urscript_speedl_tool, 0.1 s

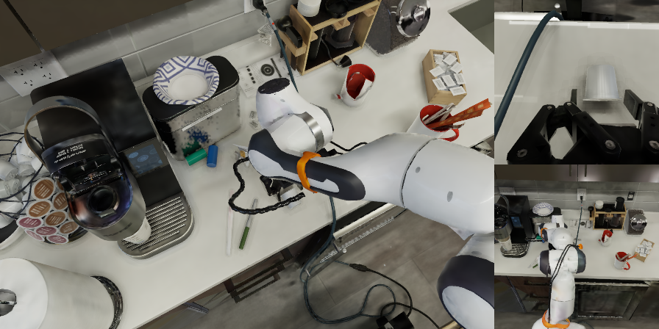R 115 873 335, 18 93 -33, -88 0 -48, 66. Camera 902, 0 90 43, 100 0 0

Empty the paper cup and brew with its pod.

speedl(in_tool([-0.002, -0.003, -0.003, 0.00, 0.00, 0.00]), a=5)
rq_move(65)
